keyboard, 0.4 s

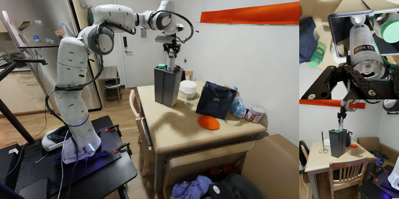R 177 231 954, 22 95 23, -73 0 68, 57. Camera 693, 0 56 83, 100 0 0

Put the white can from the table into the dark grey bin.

> a1 f32 s1
